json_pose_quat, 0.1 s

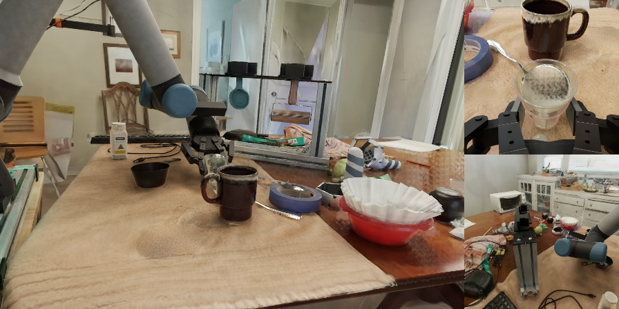R 467 -84 50, -13 -85 -51, -99 14 1, 40. Camera 195 -672 245, 46 86 -24, 89 -46 5
{"arm": {"position": [0.467, -0.084, 0.050], "rotation": [0.379, 0.570, -0.654, 0.322], "gripper": 0.040}}

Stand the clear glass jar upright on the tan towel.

{"arm": {"position": [0.471, -0.021, 0.061], "rotation": [0.333, 0.612, -0.661, 0.278], "gripper": 0.025}}
